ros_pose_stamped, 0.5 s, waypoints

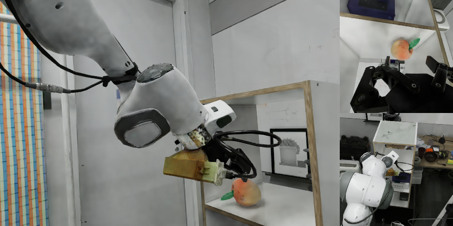R 595 -76 91, 69 13 -72, -18 98 0, 87. Camera 148 -455 244, 58 81 4, 81 -58 -7
pose: {position: {x: 0.5947, y: -0.0758, z: 0.0910}, orientation: {x: -0.082, y: 0.923, z: 0.035, w: 0.375}}
gripper: {position: 0.0874}

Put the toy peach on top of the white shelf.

pose: {position: {x: 0.6479, y: -0.0692, z: 0.0404}, orientation: {x: -0.084, y: 0.919, z: 0.033, w: 0.383}}
